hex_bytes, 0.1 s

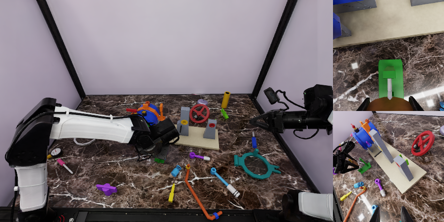R 311 417 429, -75 47 47, 65 38 66, 24. L -44 572 416, 12 88 46, 96 3 -29, 47. Camera 634, -1 65 76, 100 2 0

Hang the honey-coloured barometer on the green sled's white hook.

800800800800800800BF47FB8038098017F97F7F81
